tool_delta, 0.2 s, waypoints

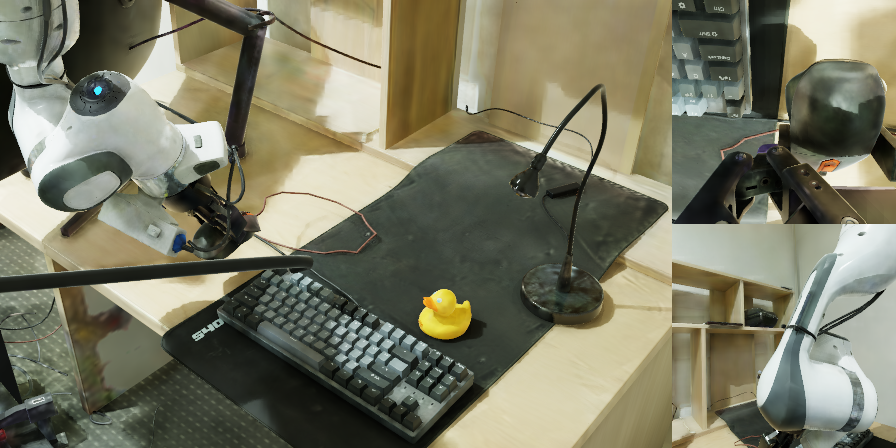R -170 720 1021, 31 85 42, -79 -2 61, 61. Camera 814, 0 57 82, 100 0 0

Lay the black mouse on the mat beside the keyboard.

R515513534502502500460
